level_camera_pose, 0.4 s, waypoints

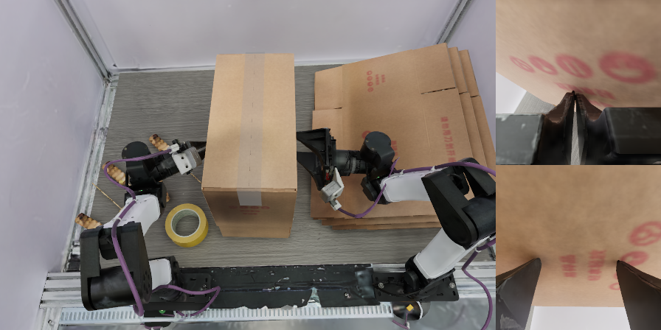R 88 770 459, -100 1 8, -1 -100 2, 84. L -127 758 466, 89 1 46, 40 50 -77, 0. Camera 963, -4 88 47, 100 5 0
R522692365400501508499400502084 L468689367589501546540550423000

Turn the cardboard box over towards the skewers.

R521692364400500506500400501084 L469690366590501544538550422000
